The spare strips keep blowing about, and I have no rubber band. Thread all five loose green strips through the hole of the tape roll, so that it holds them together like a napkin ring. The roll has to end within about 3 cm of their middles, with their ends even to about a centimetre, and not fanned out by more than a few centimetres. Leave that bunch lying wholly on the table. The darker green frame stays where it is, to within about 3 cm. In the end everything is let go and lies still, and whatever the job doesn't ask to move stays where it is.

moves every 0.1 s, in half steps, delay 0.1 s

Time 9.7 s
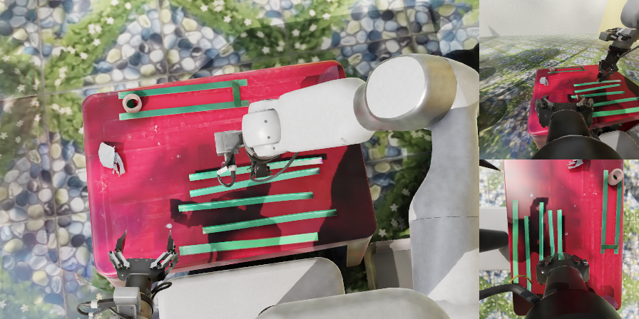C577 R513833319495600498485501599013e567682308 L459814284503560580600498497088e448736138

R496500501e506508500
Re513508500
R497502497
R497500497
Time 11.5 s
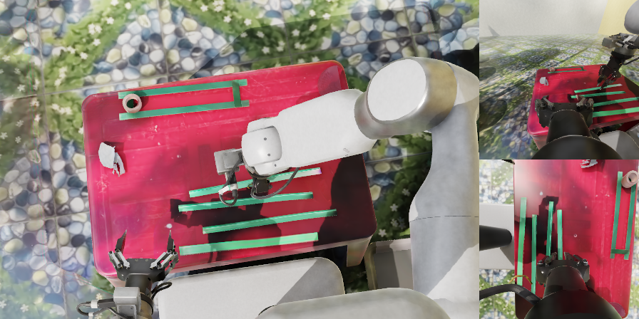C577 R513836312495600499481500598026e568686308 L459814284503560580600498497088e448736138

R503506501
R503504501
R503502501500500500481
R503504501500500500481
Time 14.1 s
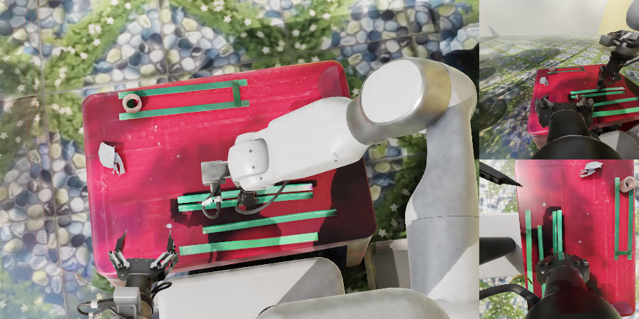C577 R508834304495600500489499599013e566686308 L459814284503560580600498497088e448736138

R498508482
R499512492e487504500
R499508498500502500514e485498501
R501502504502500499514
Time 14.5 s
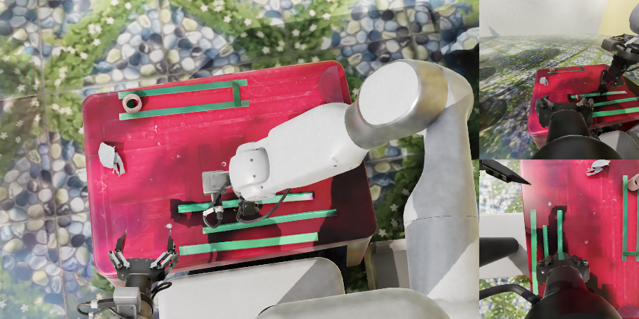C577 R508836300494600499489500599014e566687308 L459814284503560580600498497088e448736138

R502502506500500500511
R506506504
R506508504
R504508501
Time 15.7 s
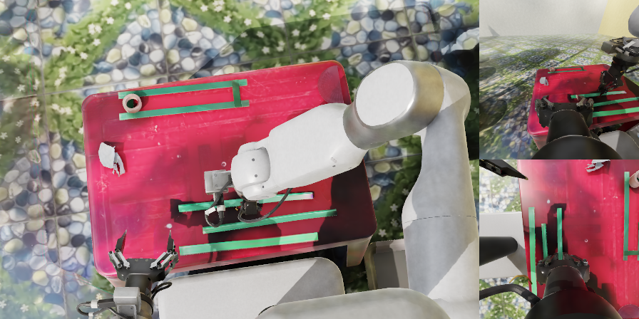C577 R509837301495600499490500599013e565687308 L459814284503560580600498497088e448736138

R530478490
R536490486
R535496484500496500490
R524496488
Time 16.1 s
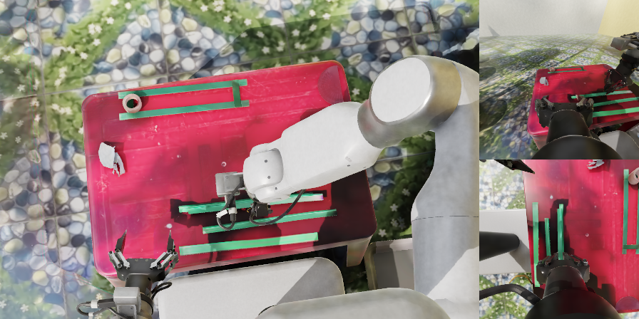C577 R515834299495600499488500599013e570684308 L459814284503560580600498497088e448736138

R520496491
R517496493
R515496495
R513496496500498500490e497488499
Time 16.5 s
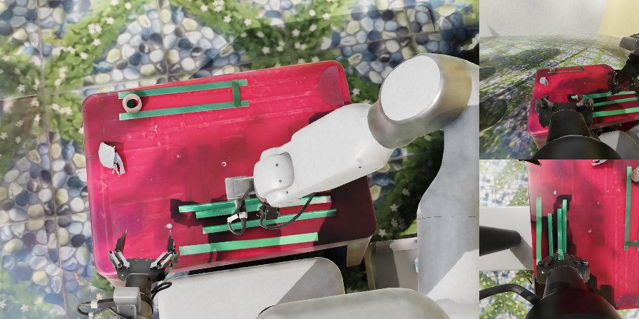C577 R519834297495600499487500599013e572683308 L459814284503560580600498497088e448736138

R513498496e496488499
R513498494
R509498495
R502498499
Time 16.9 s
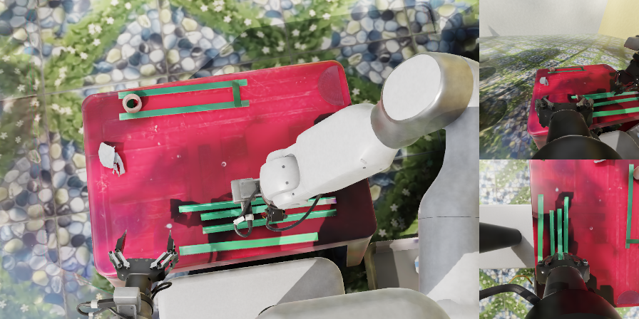C577 R521833296495600499486500599013e572681308 L459814284503560580600498497088e448736138

hold
hold
hold
R499502485 L495506525496498499472
R501504470 L490510547492496501472
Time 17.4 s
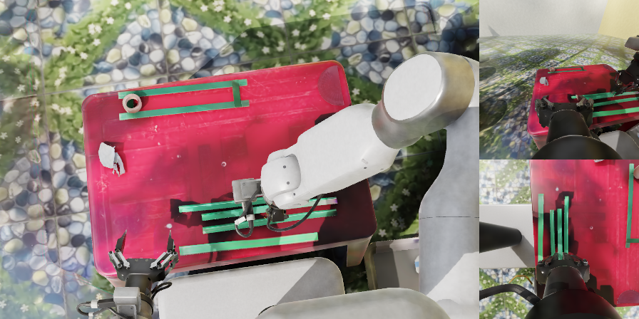C577 R522833296495600499486500599013e573681308 L459814284503561579600498497084e448737139

R503506463498498501490 L487506569494494500481
R502504472 L488508573493494498495e479566570
R502504480 L489508569493494498500e469558573
R502506487 L489508569492496501500
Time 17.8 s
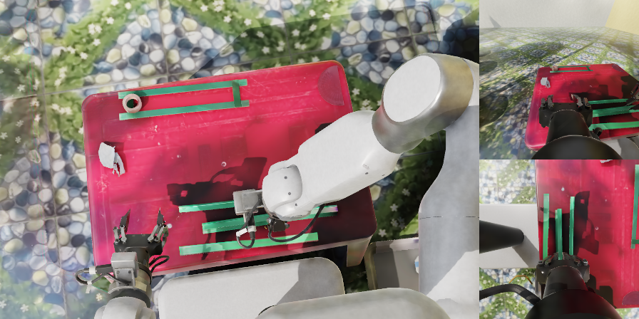C577 R522834291494600499485500599013e573683308 L456817296500566575600497502061e447749150

R499508492 L488510573492496501500
R499510498 L487508571494494500500e480548582
R500506500500500500514 L489510569491494499500e424528596
R501504502500500500514 L489512571490496501500
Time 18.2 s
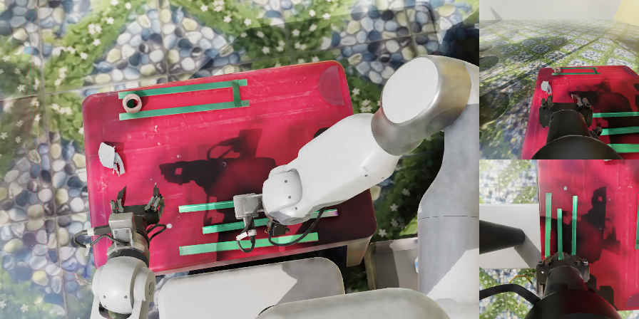C577 R522835290494600499486500599014e573684308 L454820309498571570600496507060e442759167

R501502502500500500511 L485508570492498502500
R499494503 L489512569492498501500e420498610
R495484504 L485514570490496501500e428494616
R495480504 L484510568490496503500
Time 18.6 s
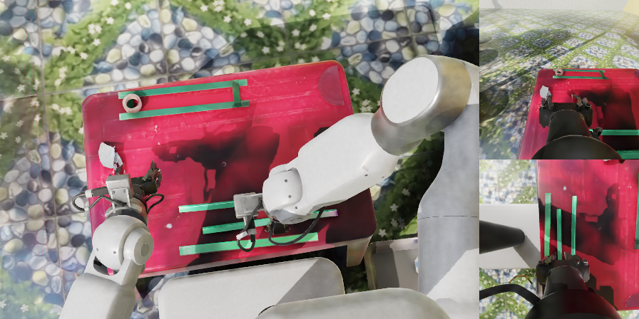C577 R522835290494600499486500599026e572684308 L451823322496576564599496511060e426761188

R474486517500502500500 L484510568490496503500
R457492531 L487512571490496501500e469488605
R448494542503502501500 L482510569492496502500e473482597
R458502539502504499500 L480510567492494502500
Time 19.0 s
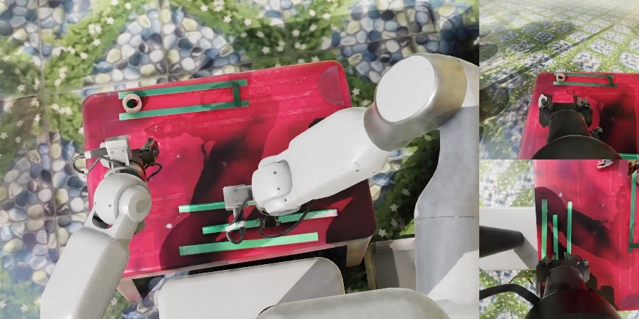C577 R517833294495600499487501599026e570682308 L449825336494581558599497515060e419759209

R464508531 L482514562490494501500
R470508524500502500500 L489510558491496499500e489478581
R478506518 L488506542494498502500e484476562
R489508510 L485504532497498503500
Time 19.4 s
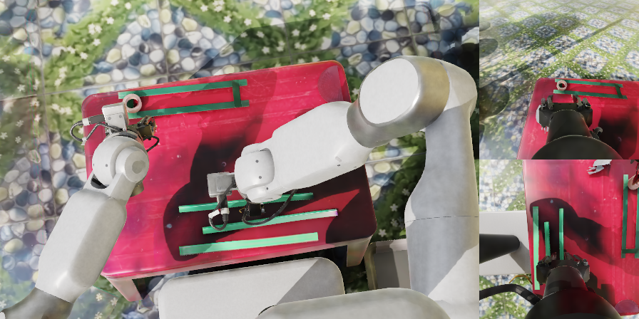C577 R510834300495600499488500599026e565684308 L447827347492584553598498518060e417756224

R494508502 L492506528496498501500
R497508499 L495506525496498499500e492480540
R497508499 L498504520e481472540
R498506501 L487502519497498503500
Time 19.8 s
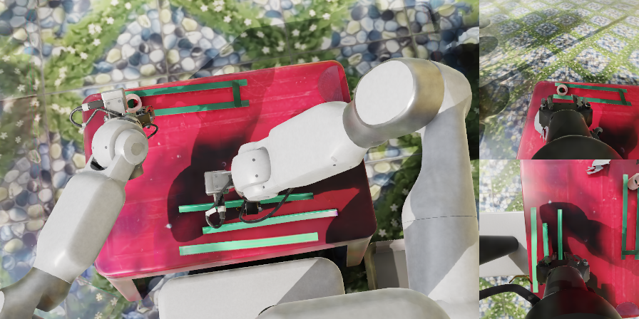C577 R509835300495600499489500599026e564685308 L446829352491586551598498520060e416753232

R501506502 L492504515
R500506500 L499502515e488478529
R500506500 L499504509e480470528
R500506500 L494500506
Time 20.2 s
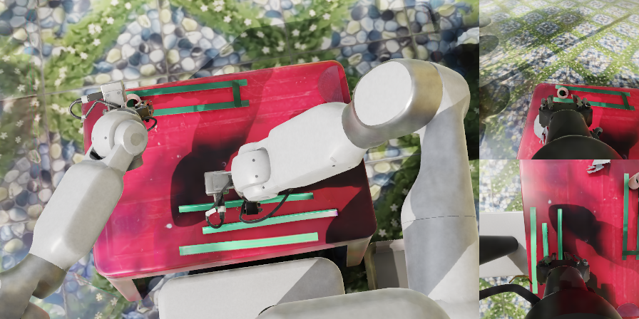C577 R509836300495600499489500599026e564686308 L445829355491586549598499521060e414750237

R500508500
R500508500 Le487482513
Le487482513
L492498501
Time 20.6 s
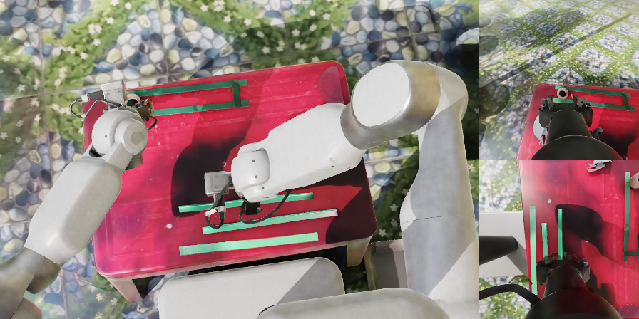C577 R509837300495600499489500599026e564687308 L445829356491586549598499520060e412747239

hold
hold
hold
hold
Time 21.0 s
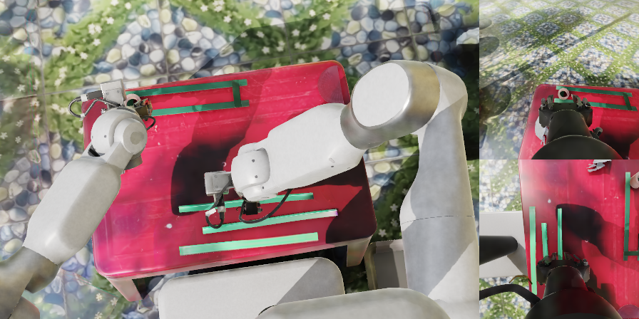C577 R509837300495600499489500599026e563687308 L444829356490586549598500520060e411746240

hold
hold
hold
hold
R500502500500502500480
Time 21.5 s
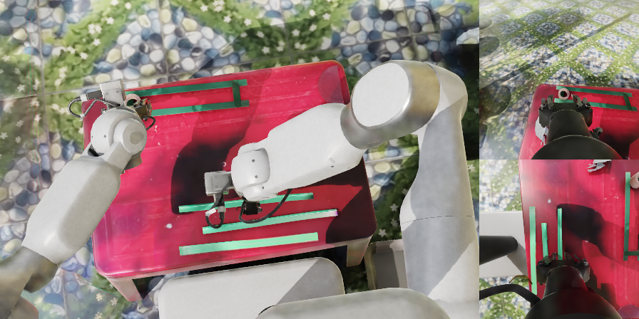C577 R509837300495600499489500599026e563687308 L444829356490586549598500520060e411746240

R500502500500502500480
R501504497500500500488
R500504500500500500494
R508490498500500500494
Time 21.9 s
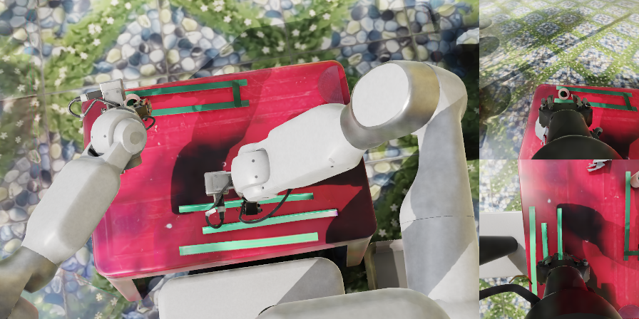C577 R509837300495600499489500599013e564687308 L444829356490586549598500520060e411746240

R515476495500500500494
R529478491
R534490487500498500490
R535496484
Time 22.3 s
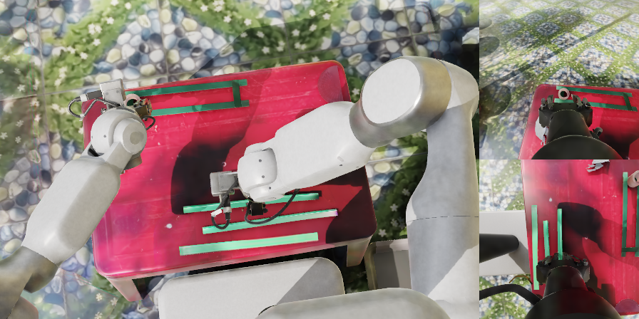C577 R513834299495600499488500599013e567684308 L444829356490586549598500520060e411746240

R526494489
R521496493
R517496494500498500490
R515498495
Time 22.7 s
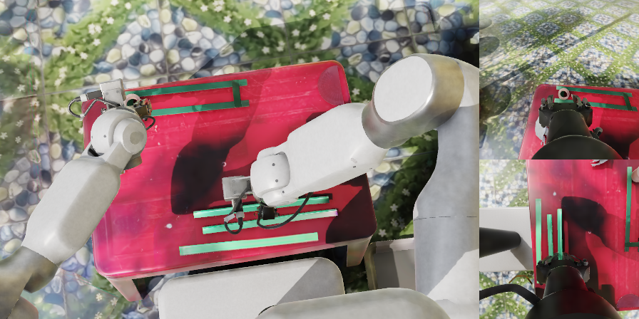C577 R518834297495600499487500599013e570683308 L444829356490586549598500520060e411746240

R515498495
R515496495
R515496495
R508498498
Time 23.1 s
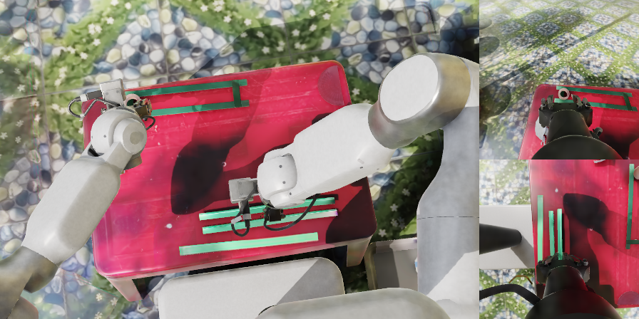C577 R521834296495600499487501599013e572682308 L444829356490586549598500520060e411746240

hold
hold
hold
R501500485501498502490 L506512504
R503504470 L509524508
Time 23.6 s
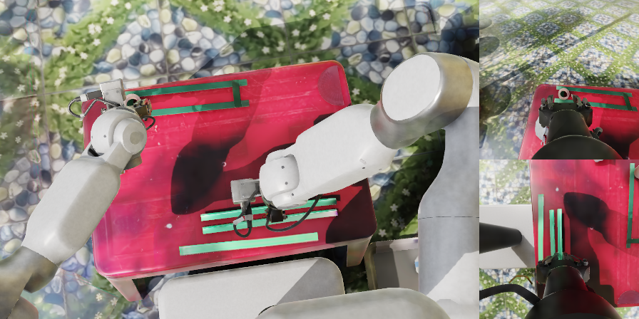C577 R521833296495600499487500599013e572682308 L444830356490586549598500520060e411746240

R507506462 L508532512e505488528
R505506465 L499534517e503482535
R504506480 L490524516
R501506491 L494518508
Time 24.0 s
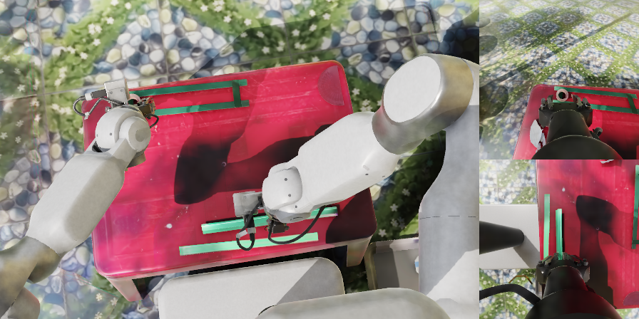C577 R522834290494600499486500599013e573683308 L445835359490586550598499520060e412744244

R502504499499498498516 L504510505498500501470
R500502500499498498516 L503504501498500501470e493482517
R504506501500500500513 L503500501500500500480e488478516
R507510502 L496500501501502502491
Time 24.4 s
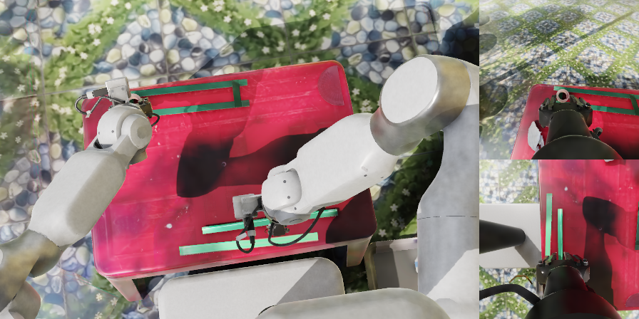C577 R522835289494600499485500599026e572684308 L445837359490587549598499521040e412743247

R509512501 L500502500500500500491
R505512503 L500500500500500500491
R503508503 L503476497499498498490e483476507
R501506504 L504452494499498496490e473466507
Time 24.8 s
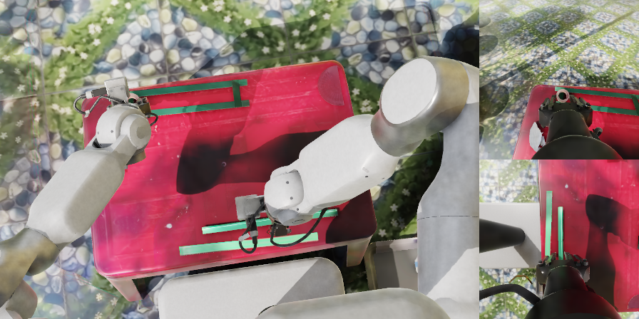C577 R523837289494600499485501599028e573685308 L445836359490587548598499521040e411741247

R501504504502500499478 L504446492497494490490
R501504504502500499478 L512462477493486483490
R501504497499500498486 L515476468489480478490
R501504497499500498493 L519488460488478475490
